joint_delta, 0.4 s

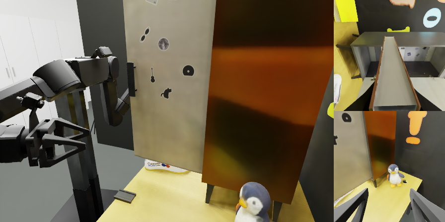R joints 57 52 -67 -107 -81 42 18, 372 -475 447, 91 40 -10, 41 -91 0, 65. L joints -5 -14 52 132 109 48 -59, 422 368 374, 93 -36 0, 0 1 100, 39. Torso joints 40. Base. Camera 621 -816 653, -14 93 -34, 99 15 0

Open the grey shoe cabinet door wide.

L557490388475481498511461 B500500501
